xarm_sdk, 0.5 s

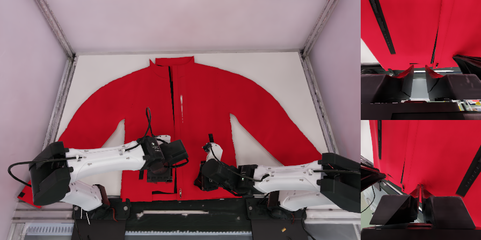R 95 -39 33, 41 56 -72, 30 -83 -47, 0. L 91 91 72, 20 0 -98, -1 -100 0, 28. Camera -170 -1 954, 49 3 -87, 0 -100 -3
right.set_servo_cartesian([94.6, -39.4, 33.1, -147.0, -30.3, 1.5])
right.set_gripper_position(0)
left.set_servo_cartesian([91.1, 91.3, 71.6, 179.9, -11.5, -0.4])
left.set_gripper_position(295)

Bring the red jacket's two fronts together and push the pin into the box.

right.set_servo_cartesian([90.6, -48.1, 23.6, -149.5, -29.2, 3.0])
left.set_servo_cartesian([89.6, 94.6, 71.5, 180.8, -11.1, -0.6])
left.set_gripper_position(288)
